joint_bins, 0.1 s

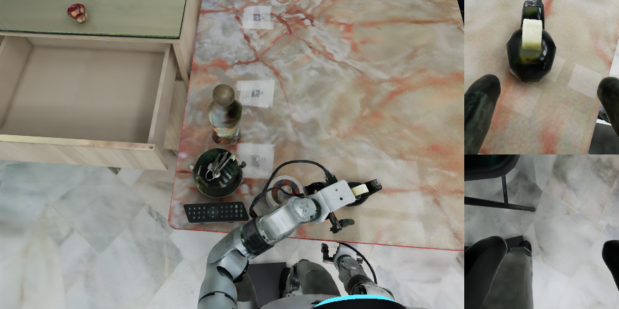R joints -11 -2 -15 75 3 -6 -1, 168 -212 115, 44 -14 -89, -22 -97 5, 78. L joints -46 4 -42 -7 -30 67 -13, 251 -144 406, 19 -78 -60, -95 -29 7, 77. Camera 102 111 1132, 37 0 -93, -5 -100 -2

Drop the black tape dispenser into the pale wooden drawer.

128 128 128 128 128 128 128 255 123 124 125 142 131 119 126 253
